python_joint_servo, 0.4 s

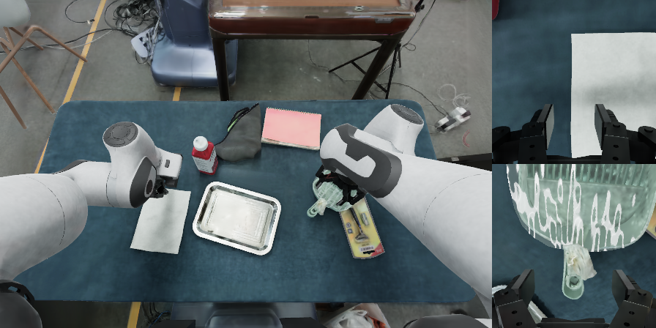R joints 3 13 -13 -131 17 127 -22, 462 -294 108, -22 22 -95, -70 -71 -1, 66. L joints -3 18 -1 -134 1 152 48, 516 212 61, 0 0 -100, -99 13 0, 36. Camera 244 -38 860, 39 -1 -92, -2 -100 0
right.servo_j([0.060, 0.224, -0.226, -2.282, 0.293, 2.218, -0.388])
right.gripper.move(0.066)
left.servo_j([-0.049, 0.323, -0.019, -2.335, 0.016, 2.656, 0.831])
left.gripper.move(0.036)

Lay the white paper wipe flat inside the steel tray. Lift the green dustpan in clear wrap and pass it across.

right.servo_j([0.067, 0.264, -0.212, -2.319, 0.325, 2.292, -0.405])
left.servo_j([-0.048, 0.384, -0.017, -2.328, 0.018, 2.712, 0.832])
